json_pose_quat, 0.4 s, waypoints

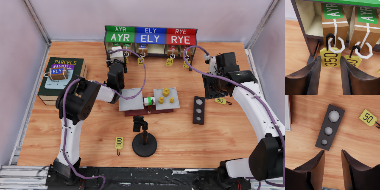R 309 -253 168, 47 10 -88, 22 -98 1, 30. L 539 155 102, 99 12 -8, 12 -99 1, 31. Camera -164 16 965, 50 1 -86, 2 -100 0
{"right": {"position": [0.309, -0.253, 0.168], "rotation": [0.024, -0.962, -0.107, -0.248], "gripper": 0.030}, "left": {"position": [0.539, 0.155, 0.102], "rotation": [0.036, -0.734, -0.050, -0.677], "gripper": 0.031}}

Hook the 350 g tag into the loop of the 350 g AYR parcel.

{"right": {"position": [0.308, -0.253, 0.167], "rotation": [0.023, -0.962, -0.107, -0.251]}, "left": {"position": [0.537, 0.155, 0.085], "rotation": [0.039, -0.744, -0.041, -0.666], "gripper": 0.019}}
